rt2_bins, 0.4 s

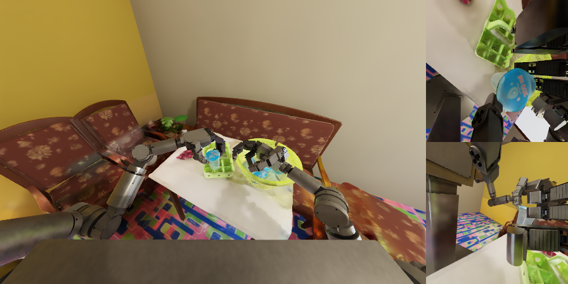R 370 -130 302, -48 87 -12, -83 -41 38, 71, tips -59 -52 145, -79 -133 144, -55 -152 142, -6 -90 64. L 441 -1 262, -29 -27 -92, 74 -67 -4, 44, tips -57 80 130, -66 140 126, -33 139 122, -11 105 32. Base. Camera 55 -2 664, 78 0 -63, 0 -100 1

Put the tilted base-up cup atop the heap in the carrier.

0 128 120 138 119 120 139 103 128 128 128 128 128 128 128 128 128 128 128 128 138 124 117 131 126 140 186 128 128 128 128 128 128 128 128 128 128 128 128 128 128 128
